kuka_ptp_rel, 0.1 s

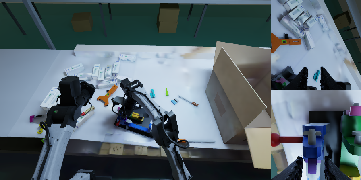R joints 34 134 129 -83 -20 -37, 349 79 123, -16 31 -94, 93 -28 -26, 29. L joints -1 68 80 -40 0 -58, 366 230 361, 88 0 -48, 41 -53 74, 18. Camera -53 -8 872, 62 3 -78, 4 -100 -1

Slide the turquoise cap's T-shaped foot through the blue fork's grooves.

R: PTP_REL {A1 -0.26, A2 -1.11, A3 -0.62, A4 0.16, A5 0.09, A6 0.20}
R: GRIP(29.2)
L: GRIP(17.8)
